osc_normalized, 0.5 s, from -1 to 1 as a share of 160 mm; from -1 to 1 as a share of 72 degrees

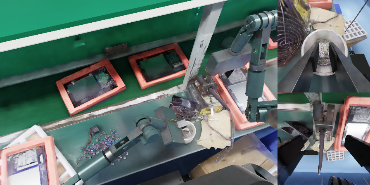R 430 -409 235, 2 1 -100, 2 -100 -1, 80. L 313 -238 72, -6 -69 -72, -100 8 0, 19. Camera 63 51 950, 48 -16 -86, -31 -95 0

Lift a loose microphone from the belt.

[0.000, 0.000, 0.000, 0.000, 0.000, 0.000, -1.00, -0.008, 0.174, 0.190, 0.019, -0.005, 0.001, 0.42]
